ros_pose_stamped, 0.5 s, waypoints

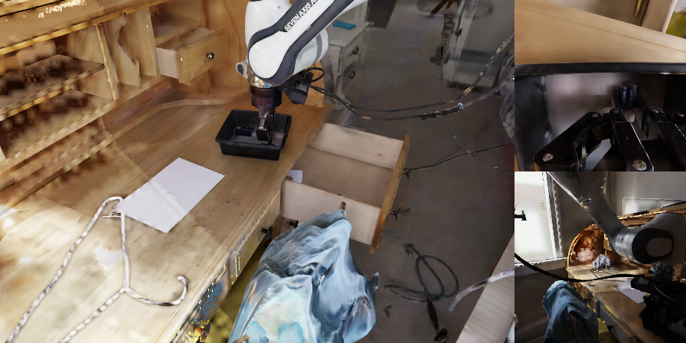R 675 23 17, -1 -1 -100, -52 85 0, 19. Camera 148 613 525, 55 -58 -60, -73 -69 0
pose: {position: {x: 0.6746, y: 0.0232, z: 0.0172}, orientation: {x: 0.272, y: -0.962, z: 0.004, w: 0.006}}
gripper: {position: 0.0191}

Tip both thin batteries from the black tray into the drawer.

pose: {position: {x: 0.6371, y: -0.0188, z: 0.1139}, orientation: {x: 0.273, y: -0.962, z: 0.002, w: 0.002}}
gripper: {position: 0.0005}
